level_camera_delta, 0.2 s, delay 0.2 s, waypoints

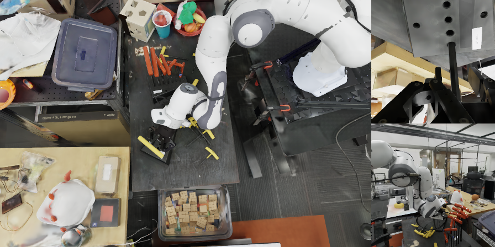R -132 1179 222, -44 71 -55, 78 -1 -62, 40. Camera 1272, 0 96 28, 100 0 0

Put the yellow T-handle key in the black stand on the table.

R492511495501500500499
